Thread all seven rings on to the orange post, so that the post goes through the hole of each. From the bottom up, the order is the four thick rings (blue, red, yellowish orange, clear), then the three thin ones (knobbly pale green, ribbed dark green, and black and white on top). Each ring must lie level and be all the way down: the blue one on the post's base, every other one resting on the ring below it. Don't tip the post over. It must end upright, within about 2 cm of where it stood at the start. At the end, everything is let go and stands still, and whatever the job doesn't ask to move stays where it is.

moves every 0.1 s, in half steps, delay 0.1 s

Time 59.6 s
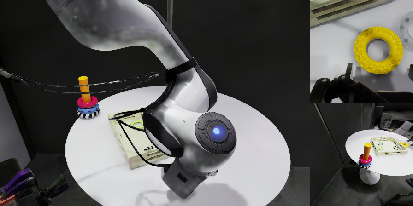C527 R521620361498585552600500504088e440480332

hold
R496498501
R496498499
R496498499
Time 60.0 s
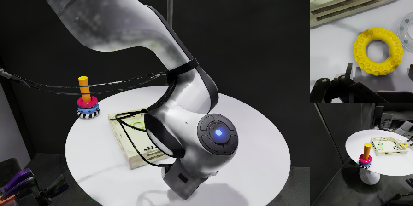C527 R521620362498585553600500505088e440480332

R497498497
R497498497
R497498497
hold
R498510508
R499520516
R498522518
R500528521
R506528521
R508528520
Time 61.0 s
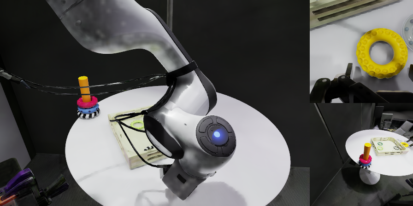C527 R520622363496585553600501506088e441481333

R510526520
R512522516
R513520519
R512518521
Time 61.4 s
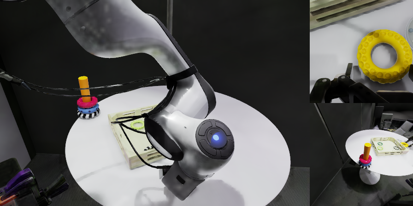C527 R519624365495585553600502506088e442483334

R512516521
R511516518
R510514514
R511514510
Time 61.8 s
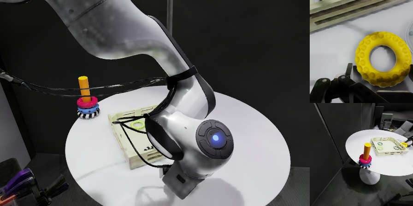C527 R519625367495584554600502506088e442483334

R512512508
R512512508
R512512508
R508512507
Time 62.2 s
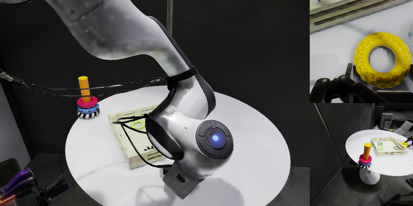C527 R520625367495584554600502506088e442484334

R505510504
R504504501
hold
R503498499
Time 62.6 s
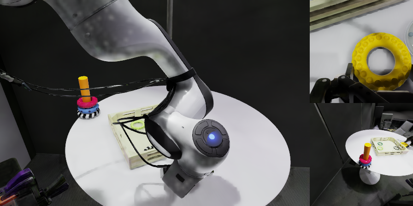C527 R521627368497585552600500505088e442485335

hold
hold
hold
R499498497502500501475
R499498497502500501474
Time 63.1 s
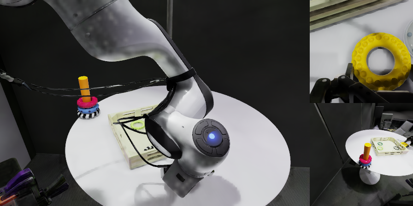C527 R521627368497585552600500505086e442485335

R499498497502500501478
R499498497501500503483
R499500497501500503483
R499500497501500503483
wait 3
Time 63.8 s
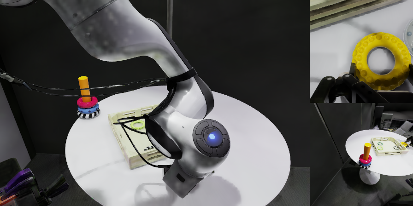C527 R521626368498585553600500505079e442485335

hold
R492468506499498502490
R487438513500496500490
R461408538500490500490
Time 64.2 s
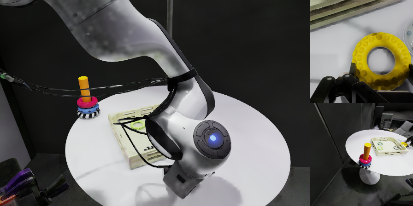C527 R521626368497585553600500505079e442484335

R430384559499484502490
R409392567497484503490
R399406566496486505490
R397426559496486505490
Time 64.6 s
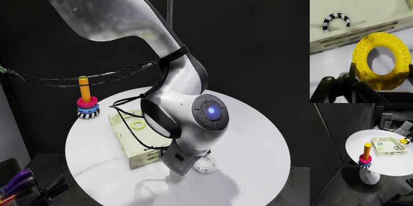C527 R517613377494584555599499512079e436477335

R414448537494490504490
R417454534495492503490
R419456537495492503490
R414454546495490503490
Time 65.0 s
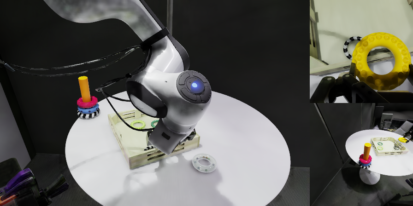C527 R507606385490583555598500519079e428471335

R424458539495492503490
R423456542496492501490
R421456544494490500490
R418454547494490500490
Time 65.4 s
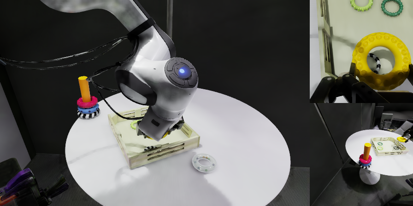C527 R498602393486583554597501525079e423467335

R429460538494492498490
R428460540494492498490
R426460539494492498490
R422458546494492498490
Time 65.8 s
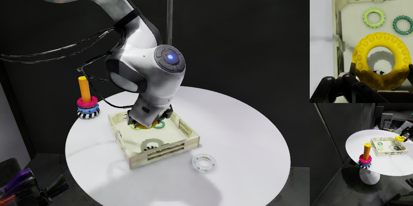C527 R489597401482582554595501531079e418464335

R431462537492494498490
R431462539493494496490
R428462540493492496490
R425460545495492496490
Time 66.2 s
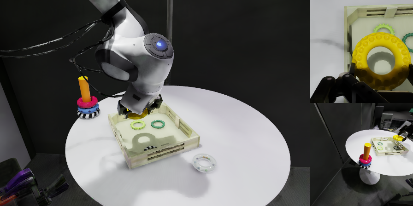C527 R481592409478582553593502536079e414462335

R436466534493494496490
R434464535493494496490
R433462537493492496490
R426460546495492496490
